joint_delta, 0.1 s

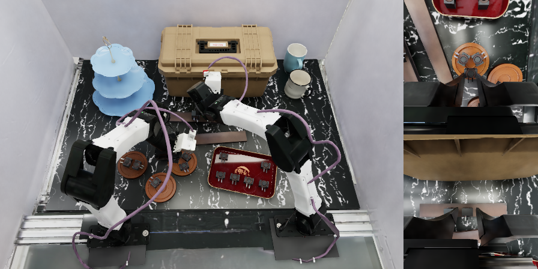R joints 43 124 94 -22 34 34, 447 -15 77, 76 -8 -64, -9 -100 2, 47. L joints -22 95 60 -48 34 77, 253 125 53, -11 -56 -82, -98 21 -1, 31. Camera -164 50 946, 49 -3 -87, -5 -100 0

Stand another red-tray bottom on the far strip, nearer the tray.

R514412431465517542501 L504470509495509458490
